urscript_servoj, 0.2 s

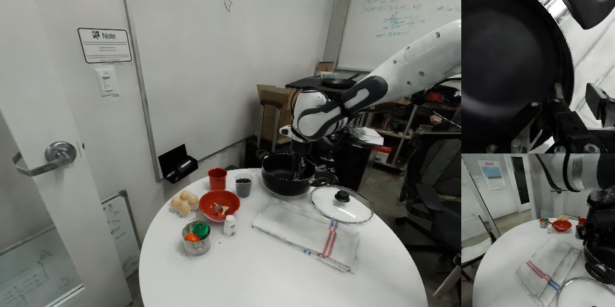R joints -28 75 10 -60 -14 134 -52, 697 -265 130, 0 0 -100, -60 80 0, 31. Camera 446 515 627, 53 -71 -46, -80 -61 1
servoj([-0.4819, 1.3098, 0.1769, -1.0407, -0.2447, 2.3442, -0.9141])
rq_move(165)

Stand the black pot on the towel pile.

servoj([-0.4804, 1.3035, 0.1751, -1.0529, -0.2461, 2.3464, -0.9100])
rq_move(167)
